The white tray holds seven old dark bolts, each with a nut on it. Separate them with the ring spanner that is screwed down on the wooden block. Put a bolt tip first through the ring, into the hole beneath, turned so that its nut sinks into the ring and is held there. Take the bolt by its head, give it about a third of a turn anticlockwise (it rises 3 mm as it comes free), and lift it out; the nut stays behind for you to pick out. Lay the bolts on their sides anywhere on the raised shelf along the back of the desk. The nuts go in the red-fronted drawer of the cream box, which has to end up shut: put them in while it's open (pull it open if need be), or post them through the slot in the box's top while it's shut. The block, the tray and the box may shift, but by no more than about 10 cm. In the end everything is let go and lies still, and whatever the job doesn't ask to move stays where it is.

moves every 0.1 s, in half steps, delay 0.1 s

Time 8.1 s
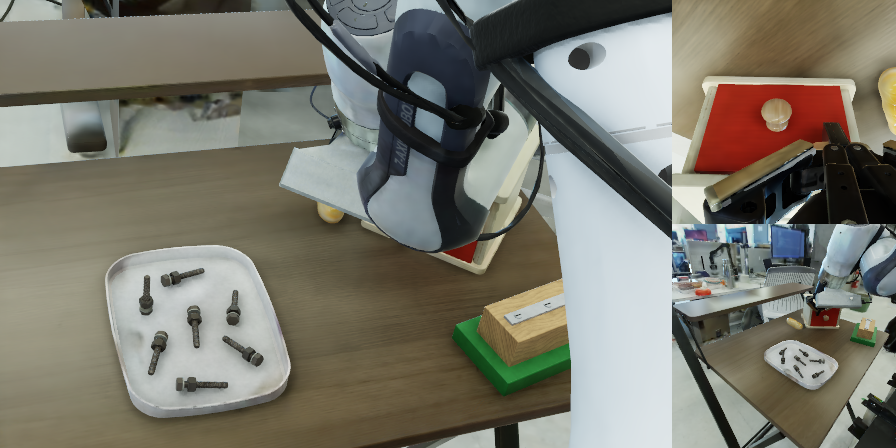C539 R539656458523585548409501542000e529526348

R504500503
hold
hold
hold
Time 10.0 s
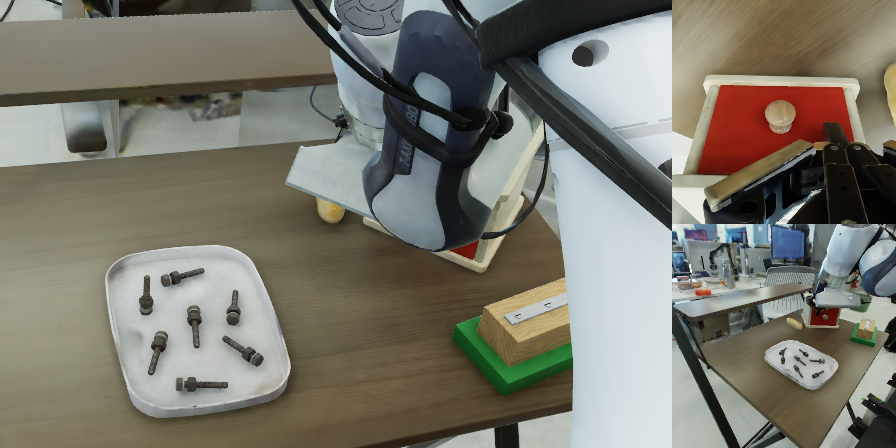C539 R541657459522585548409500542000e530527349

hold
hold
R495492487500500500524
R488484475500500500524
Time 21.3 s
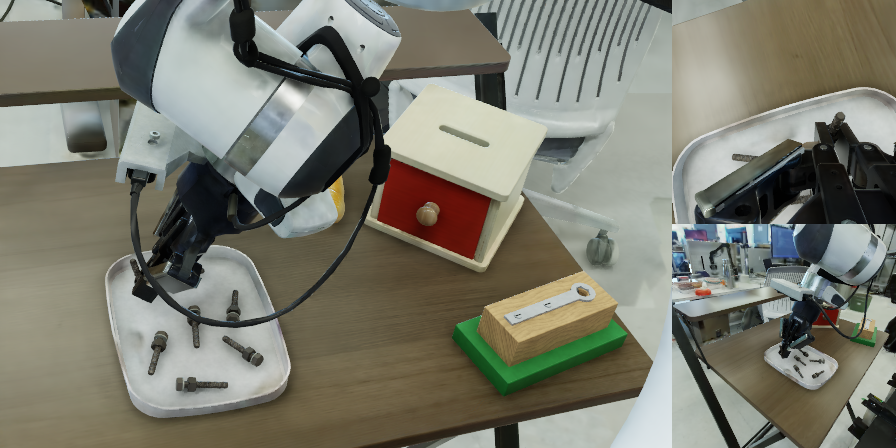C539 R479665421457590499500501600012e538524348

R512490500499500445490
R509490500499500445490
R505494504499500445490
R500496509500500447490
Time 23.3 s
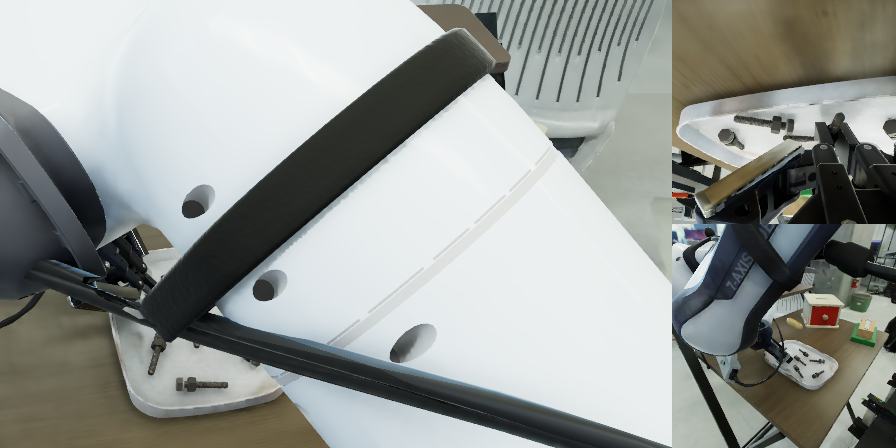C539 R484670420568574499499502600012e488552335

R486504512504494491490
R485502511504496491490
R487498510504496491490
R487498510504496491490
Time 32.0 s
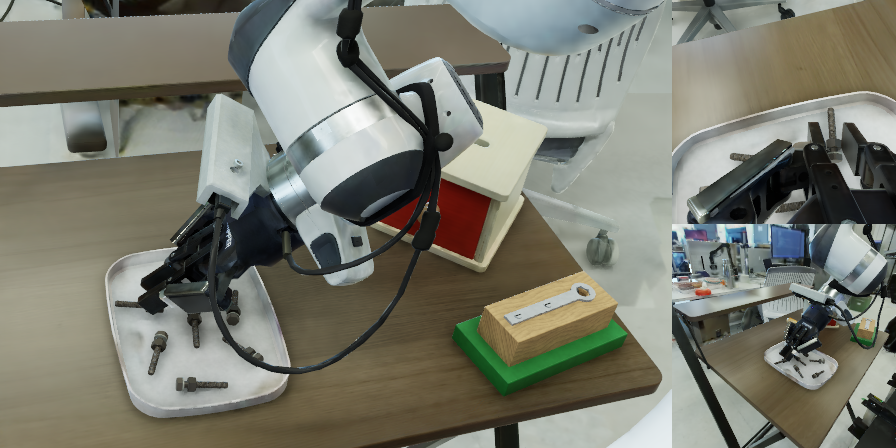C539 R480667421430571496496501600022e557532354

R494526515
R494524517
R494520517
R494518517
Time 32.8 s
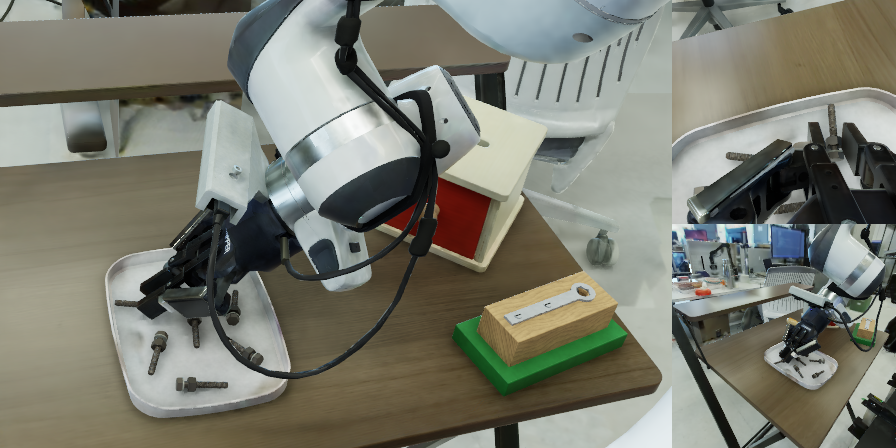C539 R480669421429571497497501600022e557534355

R497508506
hold
R500496500
R501496497
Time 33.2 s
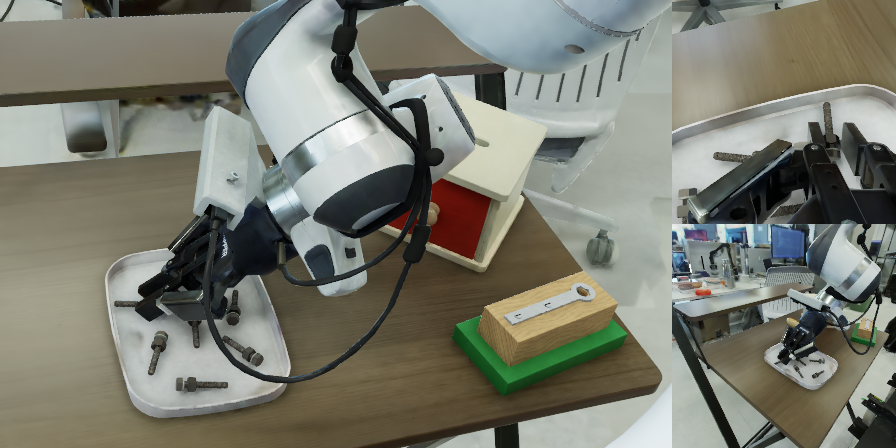C539 R479671423429570497497501600022e557536357

R500496496
R500496496
R501496497
R503496496
R503496496
R503496496
R503496496
R503496496500500500478
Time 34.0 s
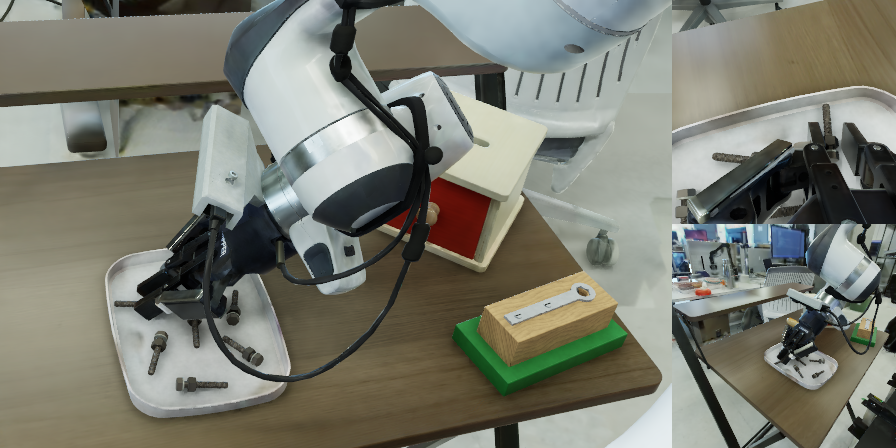C539 R479671423429571497496500600022e557536357

R503496496500500500478
R503496496500500500482
R503496496500500500487
R503496498500500500487
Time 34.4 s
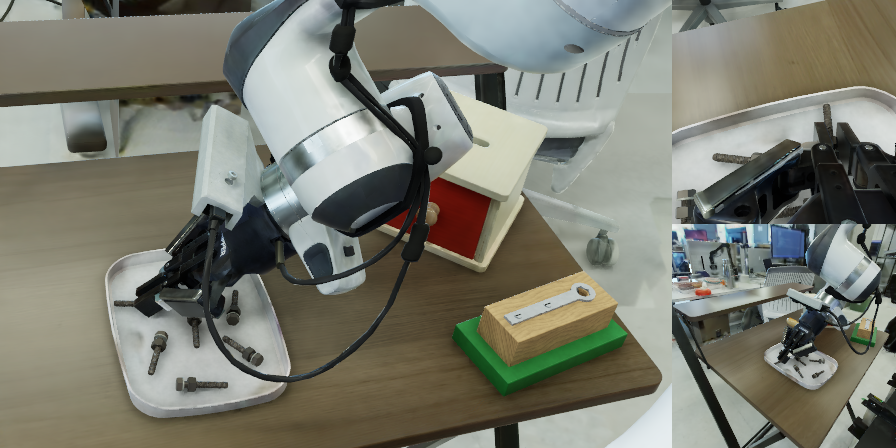C539 R479671423429571497496500600013e557536357

R503496498500500500487
R503480498
R501464497
R504440500499500494490
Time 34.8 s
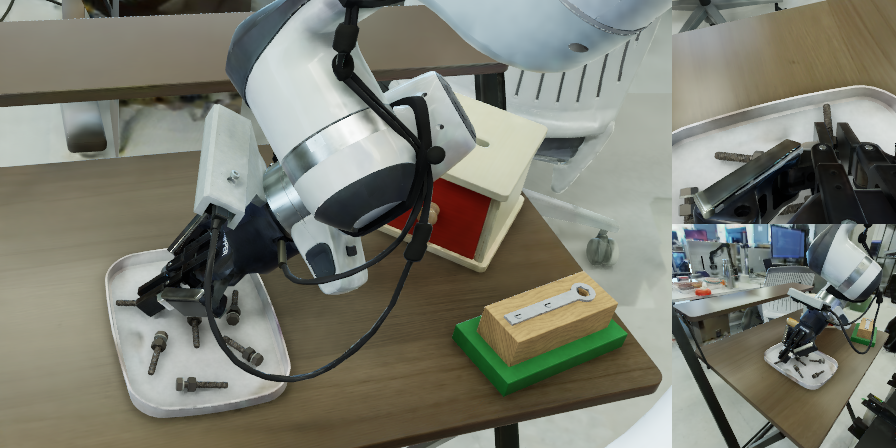C539 R479670422429571497496500600013e557535356

R508422498499500489490
R537408497499500478490
R563402494499498466490
R583414492498498460490
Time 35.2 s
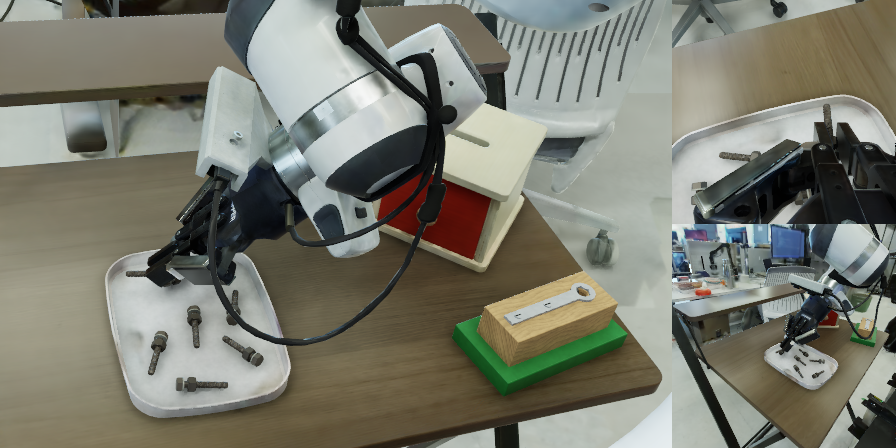C539 R482661424434575499497499600013e556527351

R589426491498498460490
R586440490497500463490
R586454490497500463490
R589462491496500461490
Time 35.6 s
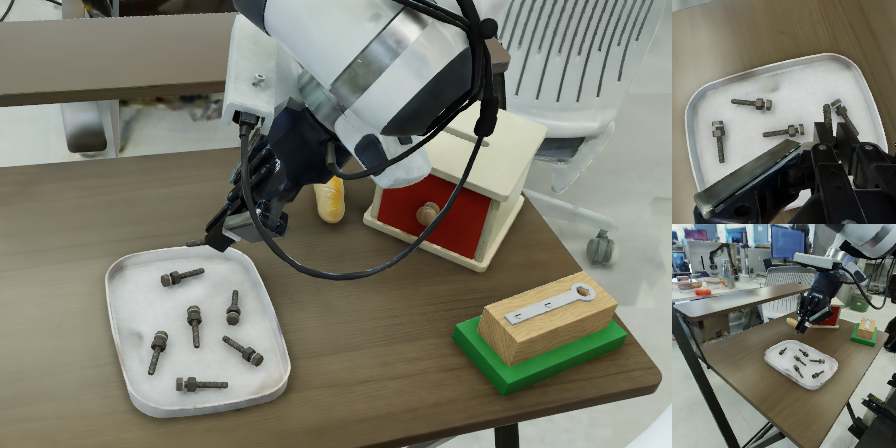C539 R498649425453588500497498600013e550515340

R578468492496500465490
R578468495495500464490
R580470496497500463490
R572474498496498465490
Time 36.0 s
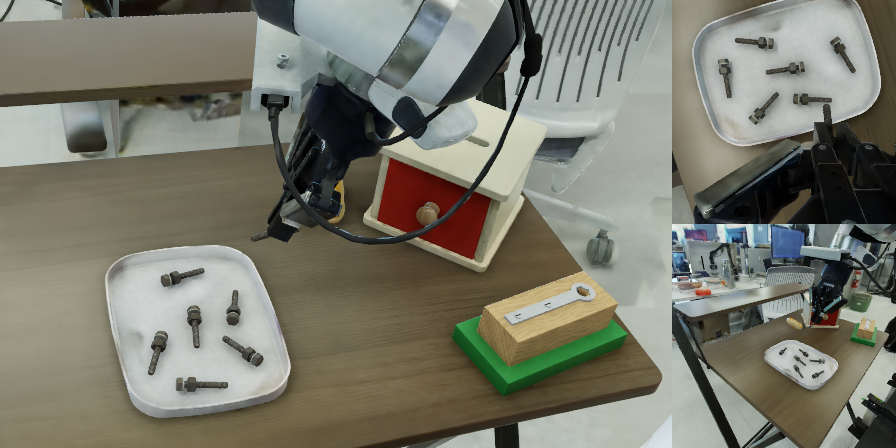C539 R510646425469595501498499600013e547510335

R574476497496500465490
R578476500497500463490
R569480500497500467490
R573480500498500464490
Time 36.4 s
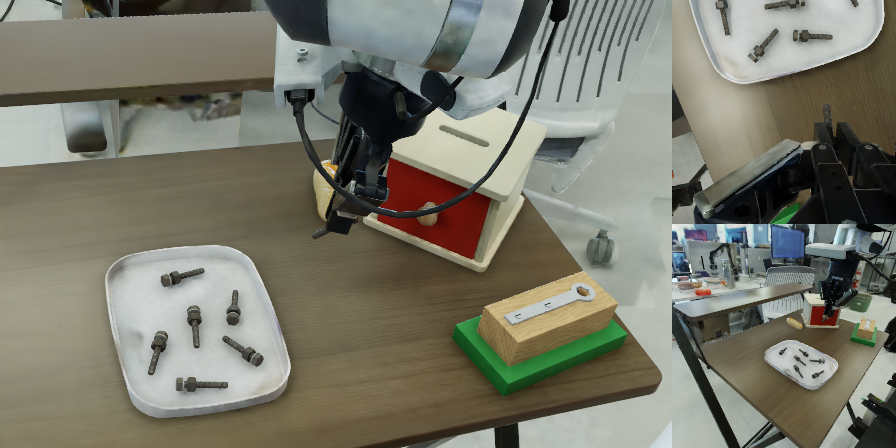C539 R523643426487599501498499600013e545507332

R579480501497500463490
R570482502496500465490
R573482503497500463490
R579482506498500460490
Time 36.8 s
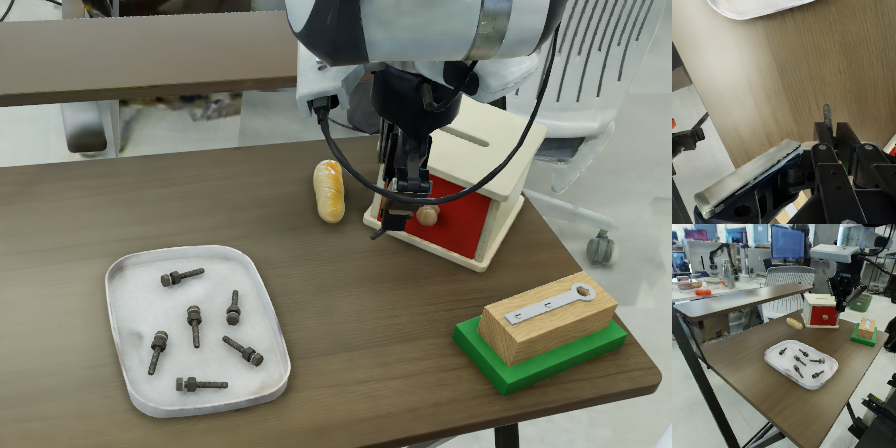C539 R536641426505600501498499600013e544506330

R571484508498498464490
R576484512498500464490
R583484513497500463490
R578486516497500463490
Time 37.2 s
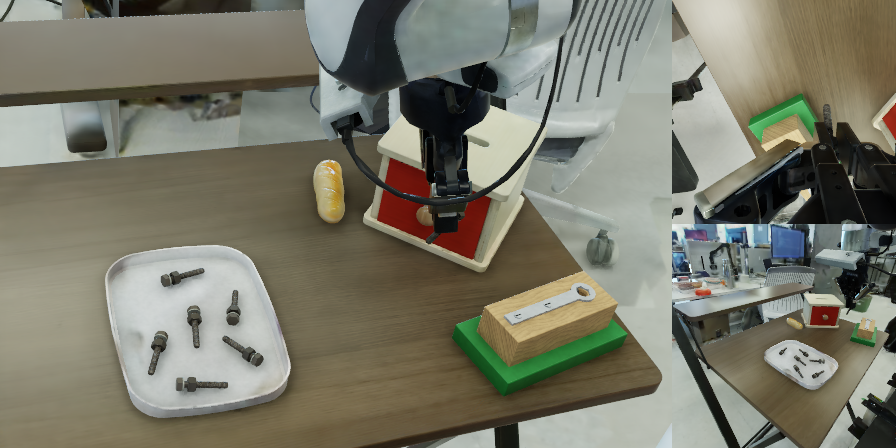C539 R548639426523597502498499600013e543506330

R583488520499500462490
R586492523498500460490
R584496524498500460490
R588502526498500460490
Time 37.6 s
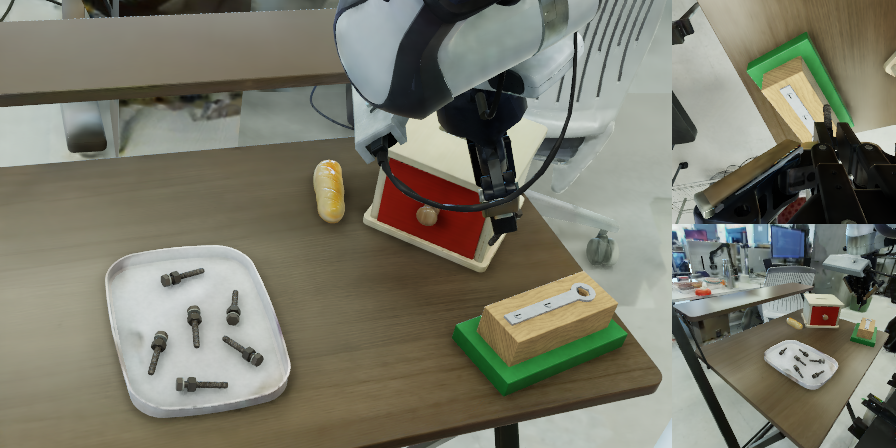C539 R561638426540592502498499600013e542506330

R590506530498500460490
R584506531497500463490
R579514531498500464490
R572516530499500466490
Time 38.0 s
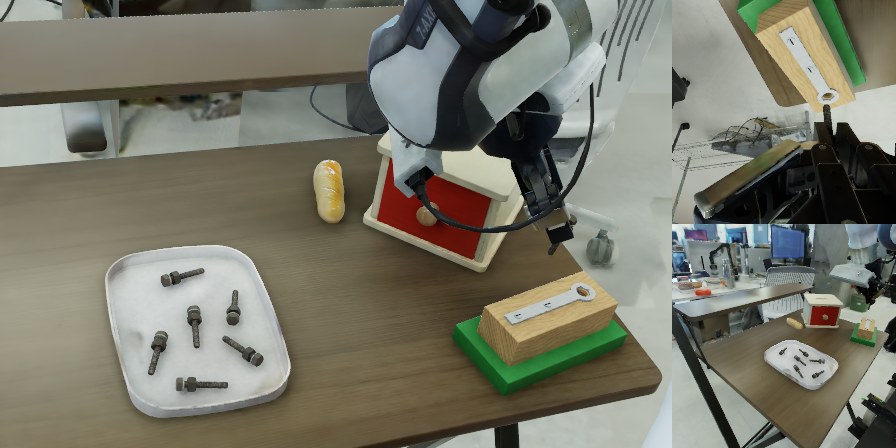C539 R575639426554584502498499600013e541509333

R563516531498500469490
R544522530499498473490
R528524530499498478490
R517522530499498482490
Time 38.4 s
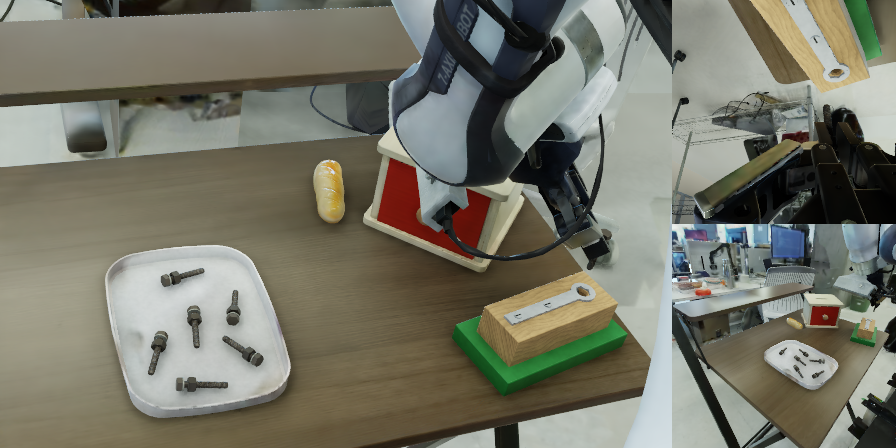C539 R584643426563577501499500600013e539513338

R512518530498498485490
R510510529499498487490
R508508530500498488490
R505508529501498490490
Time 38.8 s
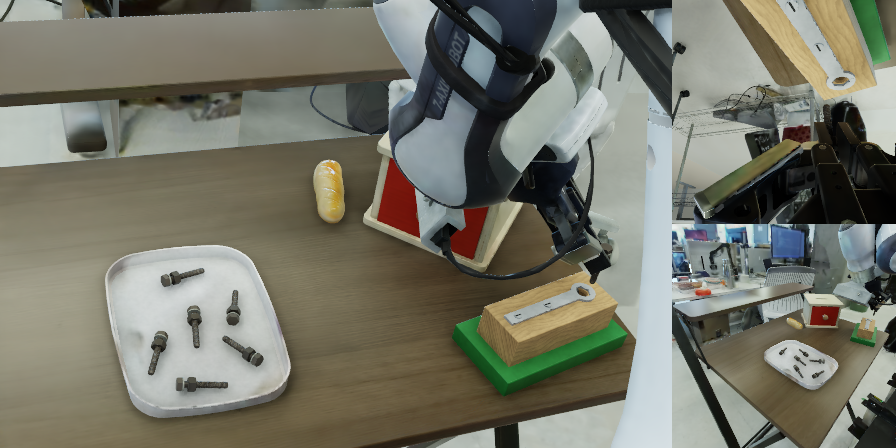C539 R585647426566575500499500600013e537516341

R504510528500496491490
R502512529500496491490
R502510529501496493490
R501504530501496493490
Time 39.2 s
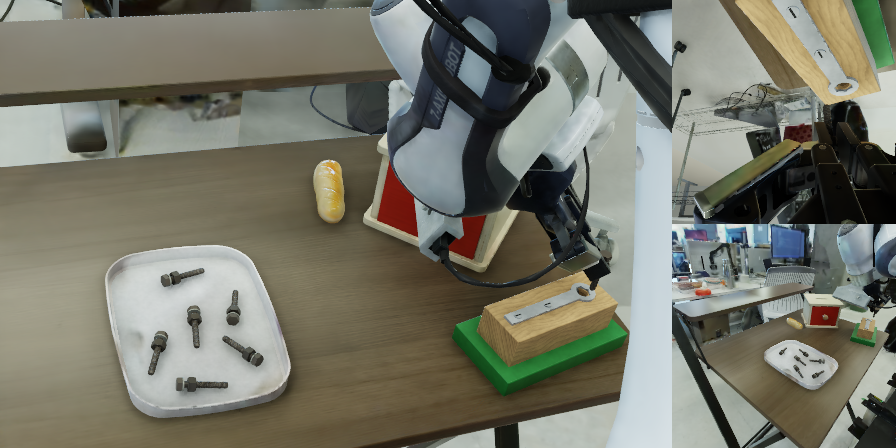C539 R585649426567574500500501600013e537517342

R502500531501496493490
R502498531501496493490
R501496530502496495490
R500496528502496495490
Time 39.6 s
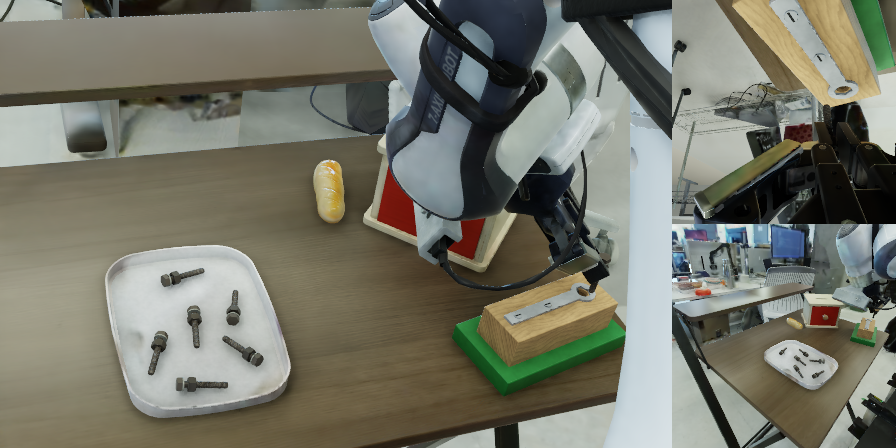C539 R586650427567574500500501600013e536518343

R499498523502496495490
R500500516
R500502509
hold
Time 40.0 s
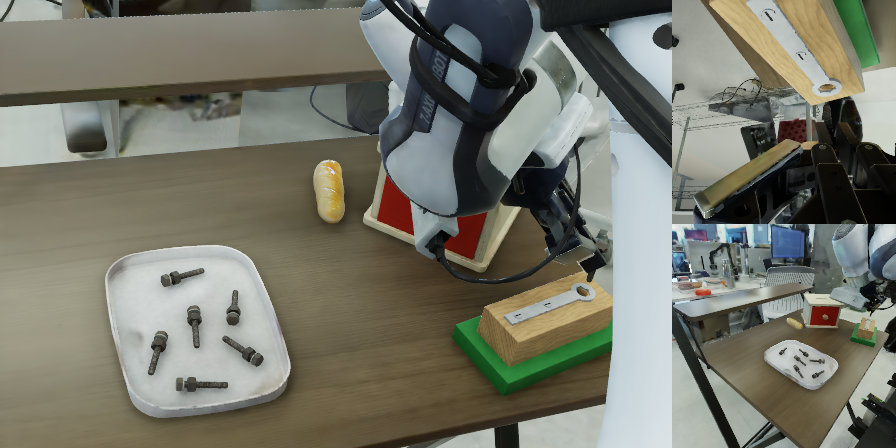C539 R585649430569573502498500600013e535519344

hold
hold
R501498497
hold
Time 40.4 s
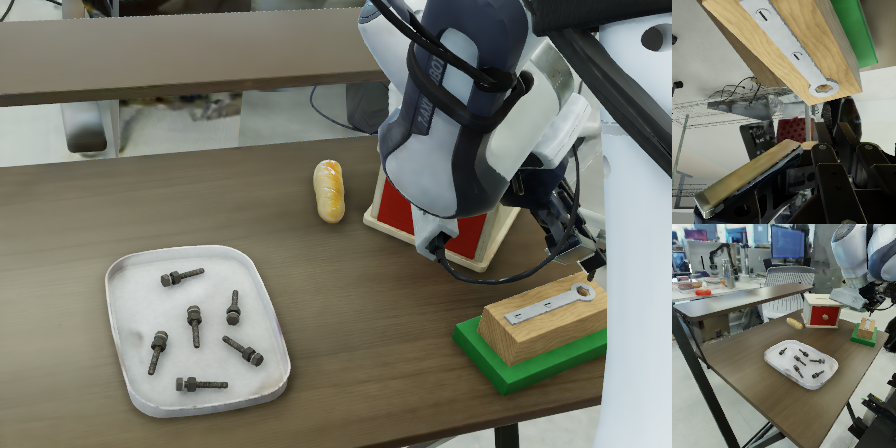C539 R586650430569572502498500600013e534520344

R498498497
R498498497
R498498497
R498498497
R498498497
R498502497
R498506497
R496510497
R495512496
R495516496
R495520496
R496524497
R496526497
R496522497
R496518500
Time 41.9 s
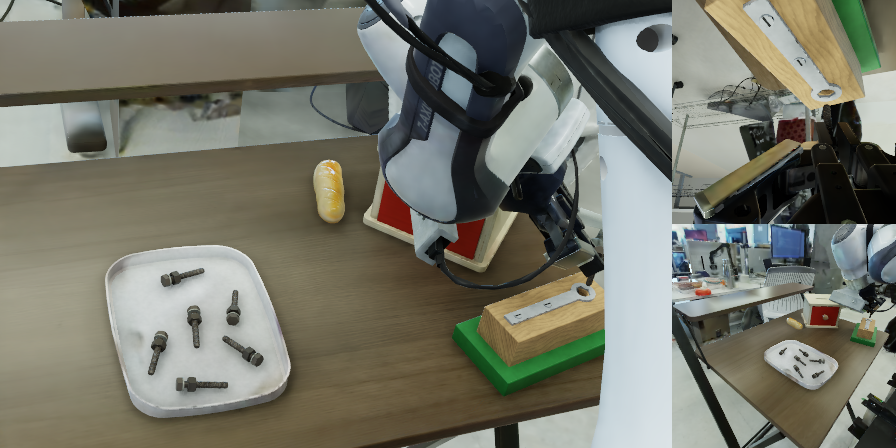C539 R586651430569572501498500600013e534521345

R496514500
R497512502
R497512502
R497512502
R497512502
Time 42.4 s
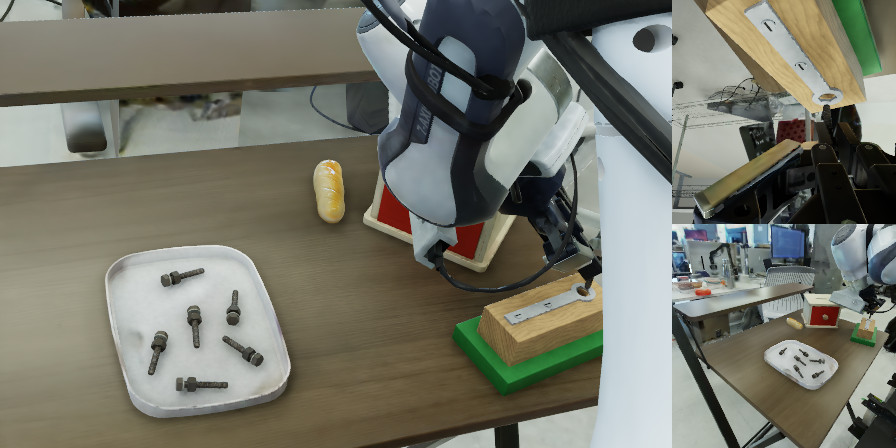C539 R586652430569572501498500600013e534521345

R498510501
R501506502
hold
R502498503
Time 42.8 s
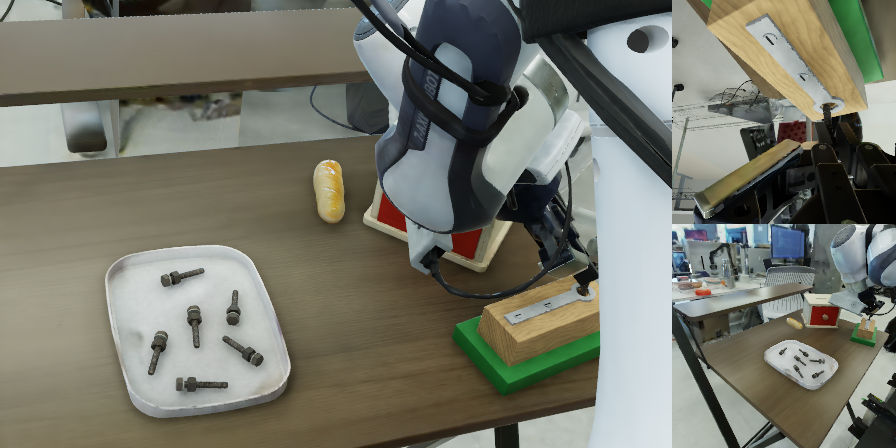C539 R585653429569572501498500600013e534522345

R502498503
R502498503
hold
R503502501
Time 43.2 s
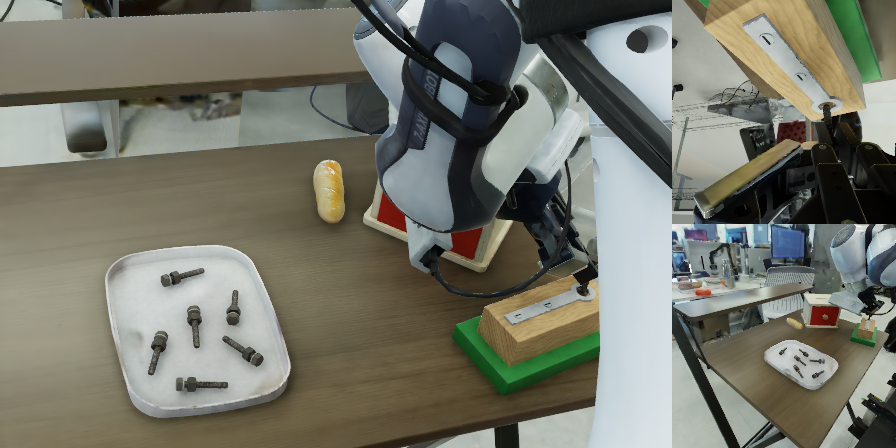C539 R585653430569572502498500600013e534522346

R503506501
R501510502
R499512503
R499512503
R498512501
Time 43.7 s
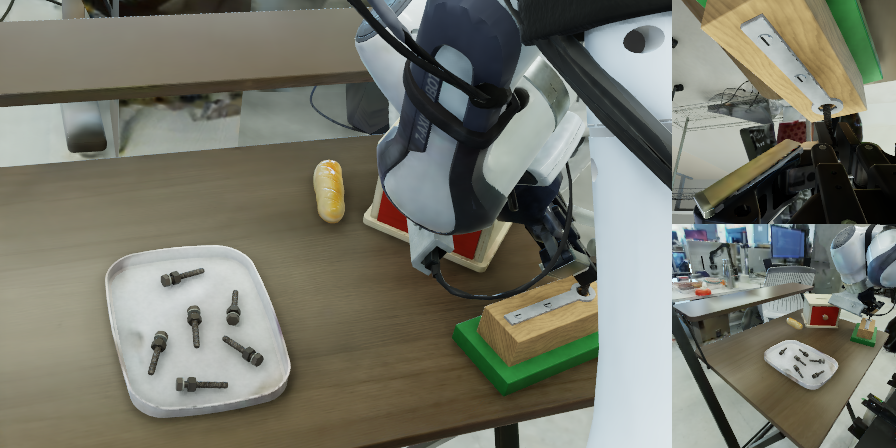C539 R585654430569572501498500600013e534522346

R498508501
R498506501
hold
hold
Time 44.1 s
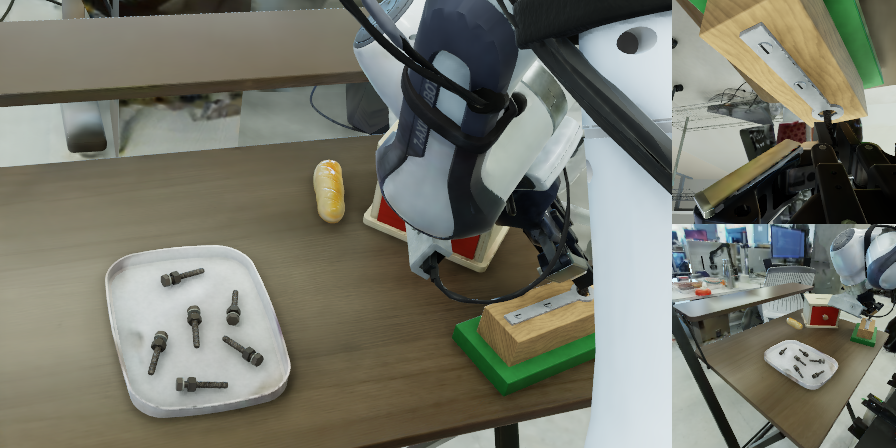C539 R585655430569572501498500600013e533523347

hold
R500504500
R500508500
R500510500
R500512500
R500508500499500498527
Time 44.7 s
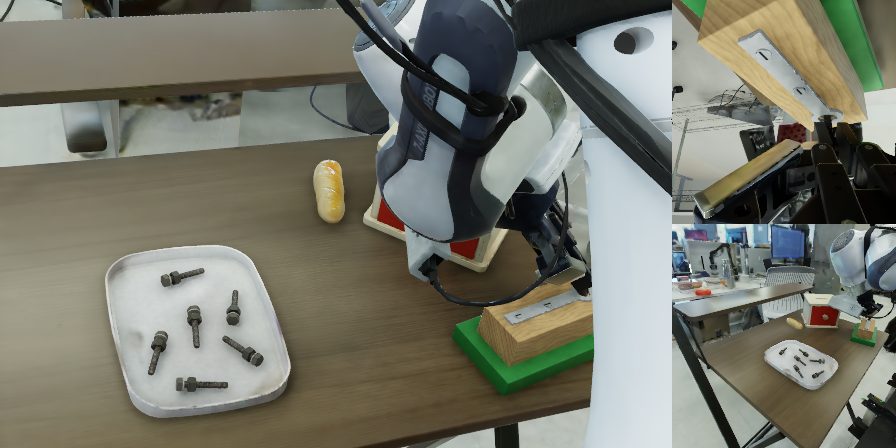C539 R585656430569573501498500600013e533524347

R501504502499500498527
R501500502500500500527
R500498500500500500517
R500490500499502503508
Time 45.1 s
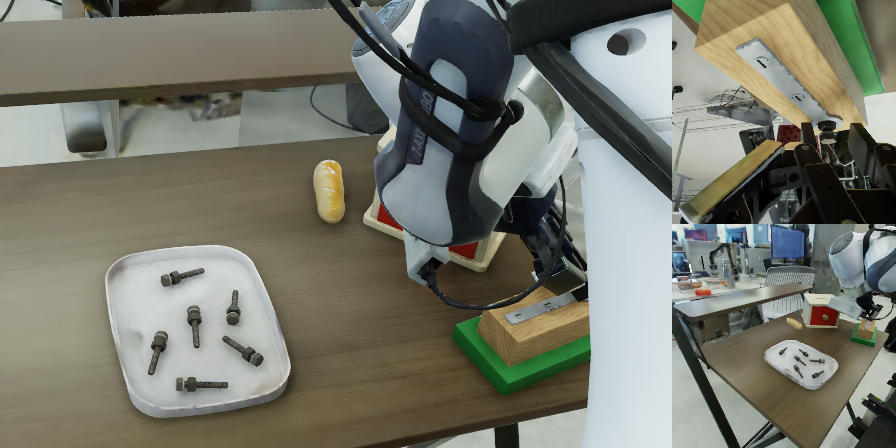C539 R585657430569572501498500600036e533524348

R499482498498504505500
R501476497500510516500
R499470494498516524500
R499474489499522535500
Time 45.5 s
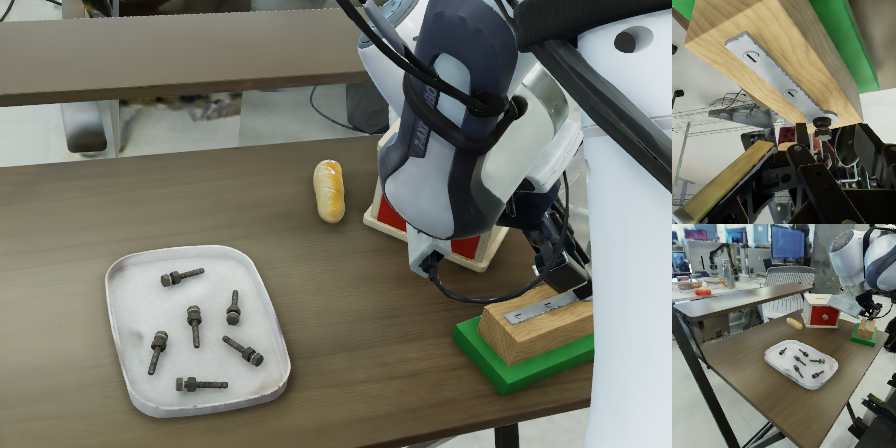C539 R586656431567574500501499600040e535524348

R499476489500524541500
R496482489501526543500
R493488488502526545500
R490492490505526545500
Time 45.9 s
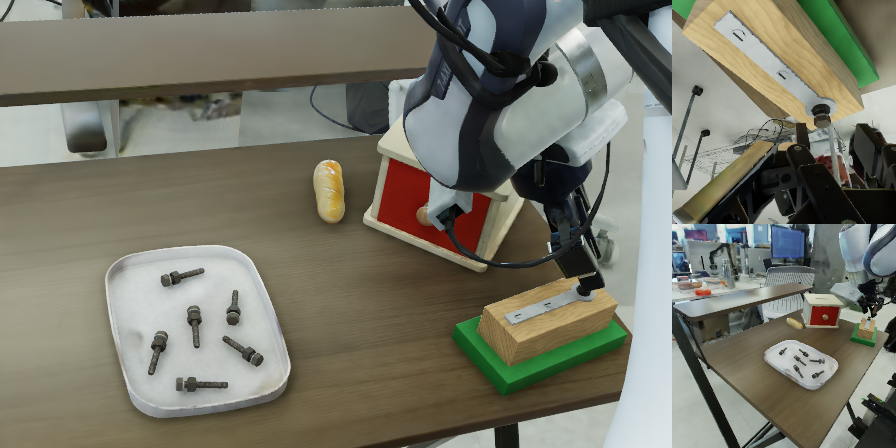C539 R587654431552585494515498599040e542521346

R488494491506524547500
R488494491508524546500
R488494491509524545500
R486492492513526543500
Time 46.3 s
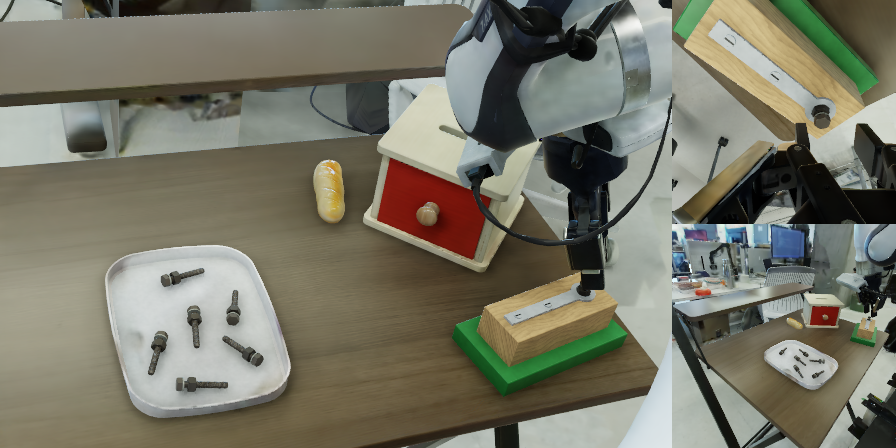C539 R588654431529595491531499595040e552519345

R486492492515526542500
R485496490516524541500
R483500487517524543500
R483506482512516530500
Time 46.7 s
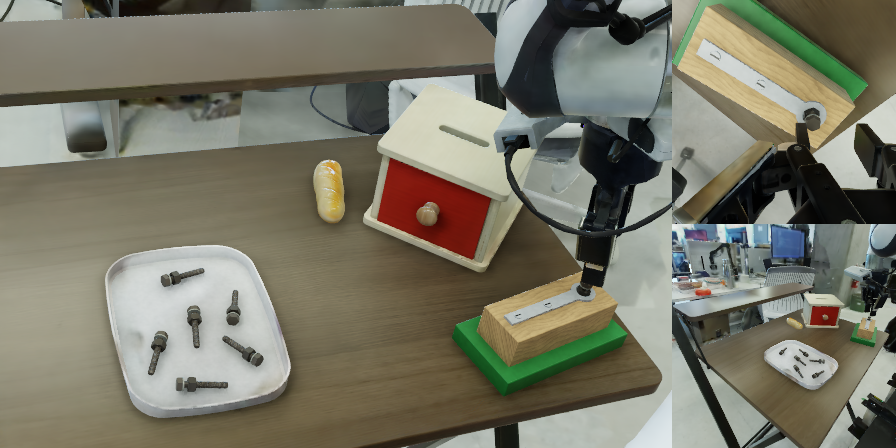C539 R588654432511599496543499590040e558518343

R484510479506508519500
R479510480503502510500
R472510483501500506500
R475512484501498506500
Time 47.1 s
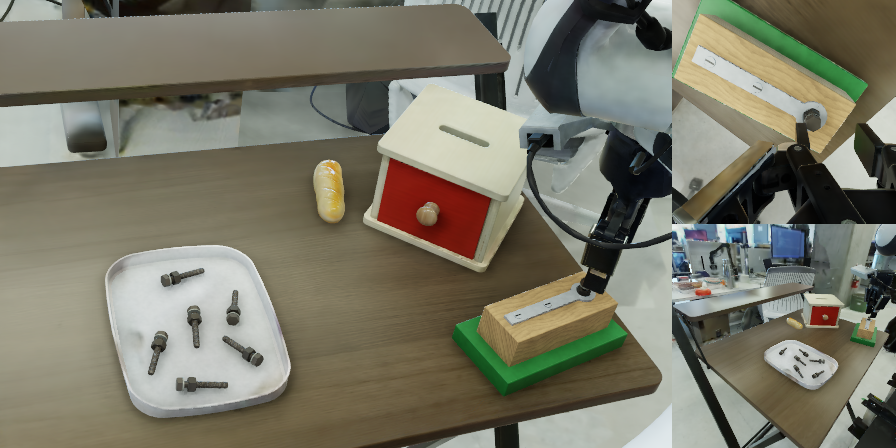C539 R589656432502600499548499587040e562518343

R480508486
R483508487
R486506487
R486506487
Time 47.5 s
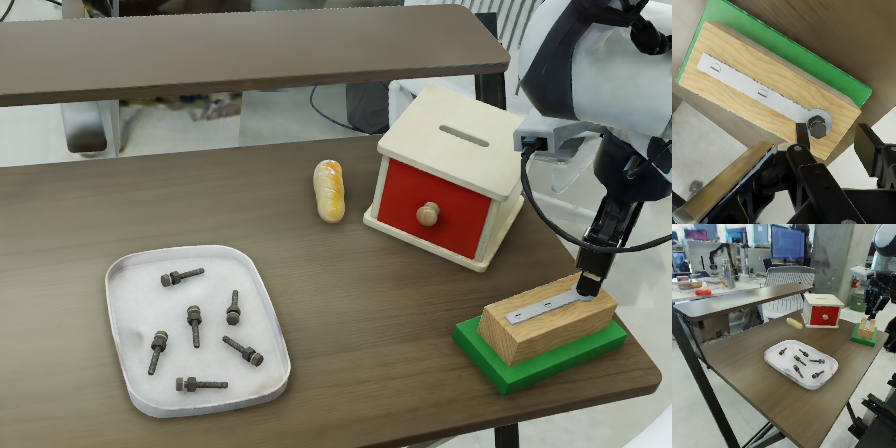C539 R588657431502600500548499587040e562518343

R486506487
R486506487
R489504488
R493500492
R495496496
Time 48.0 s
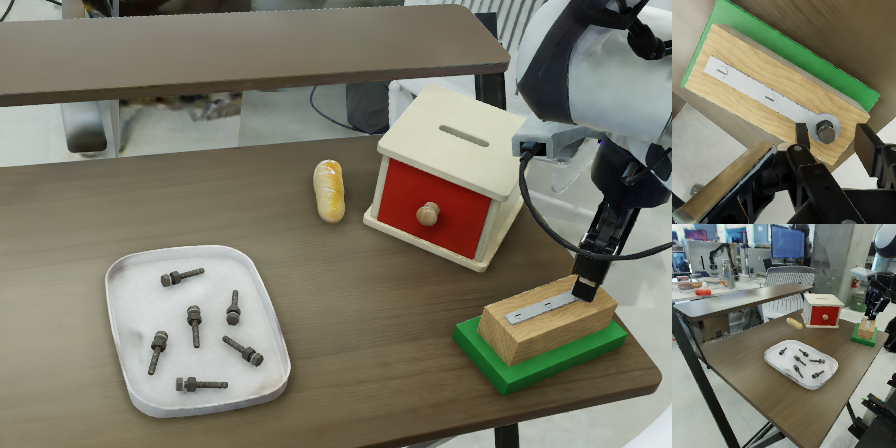C539 R586658430500600500548500588040e562518343

R496494497
R497494499
R497494499
R497494499
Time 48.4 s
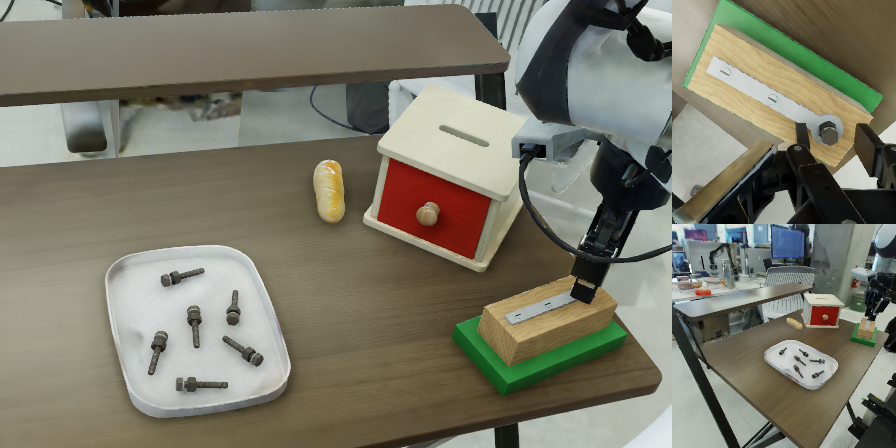C539 R586658430500600500548500588040e562518342

R499496498
hold
hold
hold
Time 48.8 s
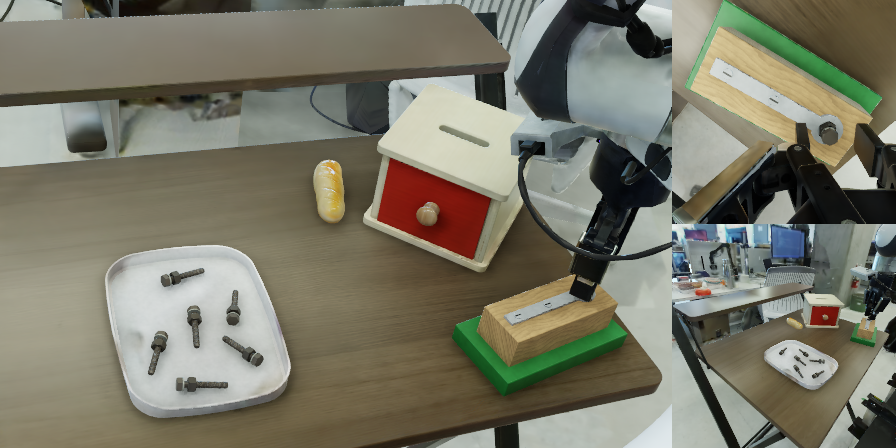C539 R586657430500600500548500588040e562517342

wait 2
R502500499499500498490
R502500499499500498490
R500500500499500498483
R500500500500500500490
R500500500500500500473
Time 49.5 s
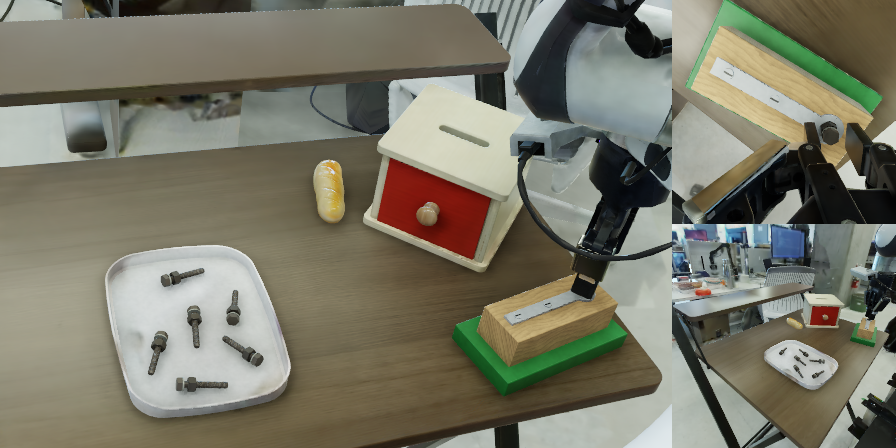C539 R586657430500600500547500588024e561517342

R502500499500502500480
R502500499500502500482
R502500499500500500488
R500500500500500500488
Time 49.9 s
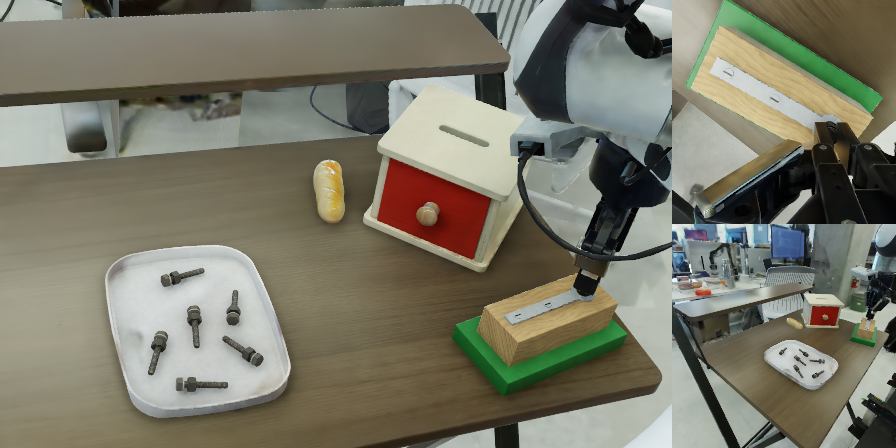C539 R586657430500600500547500588012e561517342

R500500500500500500488
R500500500500484500490
R500500500500468500490
R500500500500446500490
R500500500500432500490
R502500499500410500490
